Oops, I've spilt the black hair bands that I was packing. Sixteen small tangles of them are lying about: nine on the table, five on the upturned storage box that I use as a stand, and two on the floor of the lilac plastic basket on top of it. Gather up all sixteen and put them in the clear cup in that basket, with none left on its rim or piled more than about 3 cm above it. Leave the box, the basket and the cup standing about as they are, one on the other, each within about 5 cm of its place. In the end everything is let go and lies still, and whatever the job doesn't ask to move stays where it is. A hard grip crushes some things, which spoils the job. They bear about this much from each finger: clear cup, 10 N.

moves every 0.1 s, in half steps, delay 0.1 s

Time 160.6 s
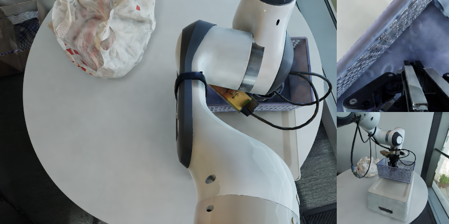C578 R524689303491598480429508570013e510589202

R508410501506500496490
R519392494510500495490
R529380485513500494490
R552394480515502493490
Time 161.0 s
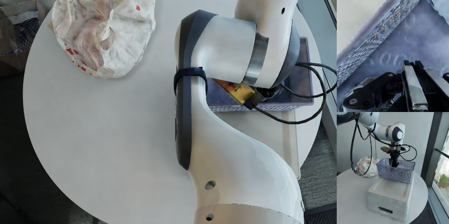C578 R526679306493599485429506571013e510587200

R572412476517502493490
R591452477517500493490
R601484482517498493490
R594514486517496495490
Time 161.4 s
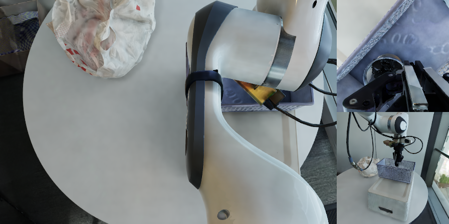C578 R538669307498600494431503573013e511583196

R580534490515496495490
R549542487510496497490
R524548487507496498490
R507540487504494499490
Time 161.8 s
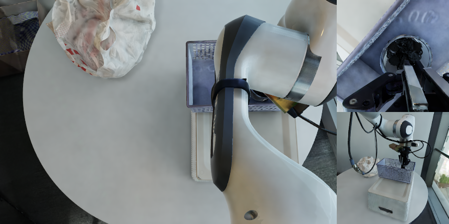C578 R548675307500600498432501573013e514582196

R502532488504494499490
R499518485502494501514
R497506484502496501513
R496498486504496501513
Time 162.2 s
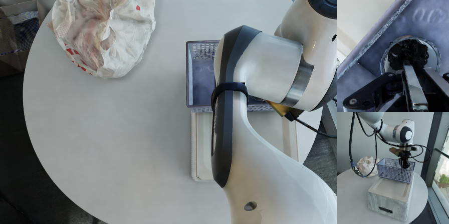C578 R548680307500600498432501573021e514583197

R496496488504496499505
R496496488504496499500
R496494486
R496494486
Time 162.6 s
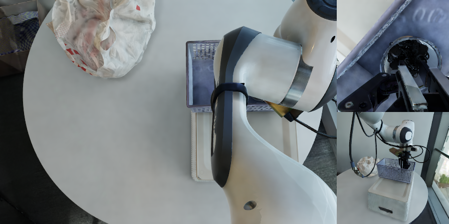C578 R548680307500600498432501573026e514583197

R496492486
R497492484
R496492482
R497494484
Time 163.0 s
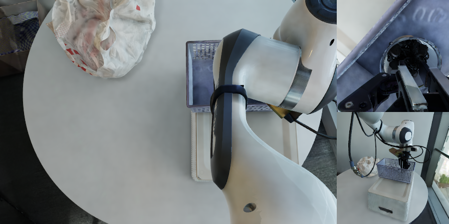C578 R548680307500600500431500572026e514582196

R498496489
R499500496
hold
R501504504
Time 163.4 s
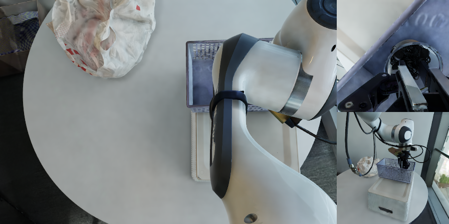C578 R548679305500600500430500572026e513581194

R501504504
R502502505
R502502505
R502502505
R502502505
R502502505
R502502505
R502484505
R502466505
R499430496
R495398483
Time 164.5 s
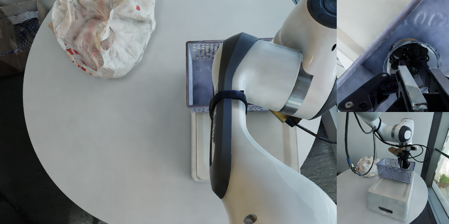C578 R548677306501600501430499572026e513580193

R489368464496500501540
R484348450496500501540
R481346438496500501540
R481352432496502501540
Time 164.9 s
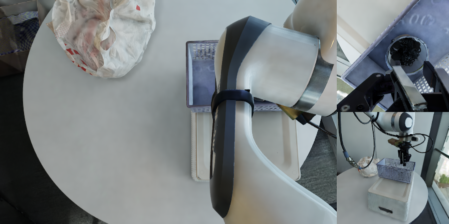C578 R547658303500600502430499571048e512575188

R483374433496502501540
R486396438496502501531
R489436454496502501522
R492468468494502500512
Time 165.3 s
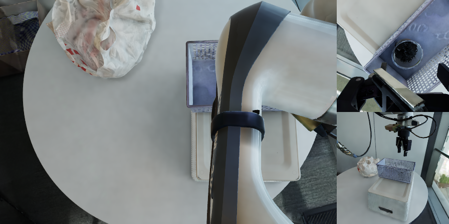C578 R545640296500600502429498571085e511570180

R495490477494502500500
R496500482494502500500
R497500484494502500500
R497500484494502500500
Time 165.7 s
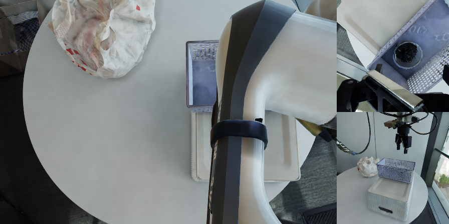C578 R545639295499600502429498571088e511569179

R498500487
R498498493
R498496495
R499496497
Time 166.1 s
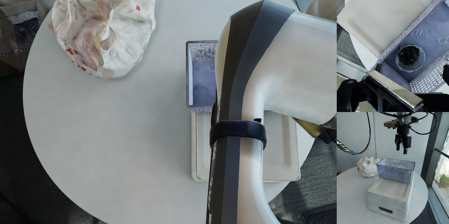C578 R544640294500600499430500571088e510569179

R498496499
R500496500
R500496500
hold
hold
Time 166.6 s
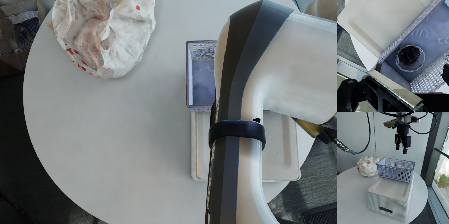C578 R544640293500600499430500572088e510569179

hold
hold
hold
hold
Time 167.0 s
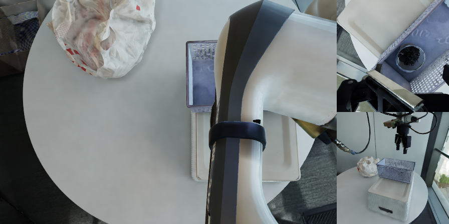C578 R544639293500600499430500572088e510569178

hold
hold
hold
hold
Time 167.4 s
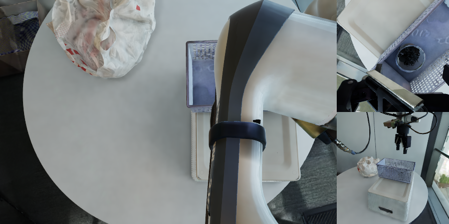C578 R544639293500600499430500572088e510569178

hold
hold
hold
hold
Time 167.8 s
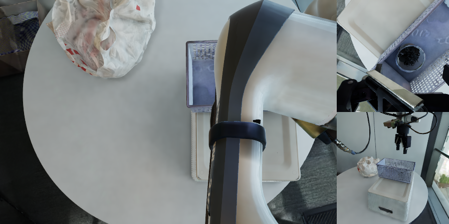C578 R544639293500600499430500572088e510569178

hold
hold
hold
hold
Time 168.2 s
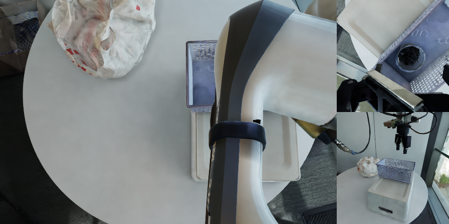C578 R544639293500600499430500572088e510569178

done
